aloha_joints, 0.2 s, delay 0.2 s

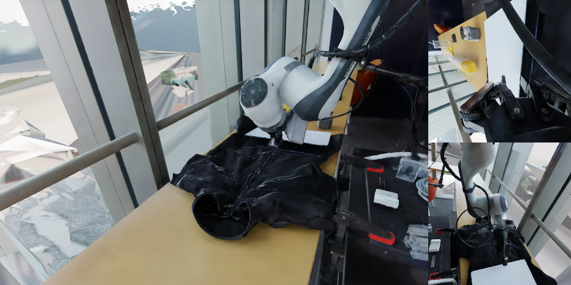R joints 2 34 1 -116 -69 124 55, 566 -136 73, 3 -77 -64, -3 64 -77, 36. Camera 347 563 407, 55 -72 -44, -82 -56 -10
[0.026, 0.600, 0.018, -2.019, -1.207, 2.167, 0.952, 0.41]

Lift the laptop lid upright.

[0.028, 0.614, 0.018, -2.008, -1.208, 2.173, 0.958, 0.42]
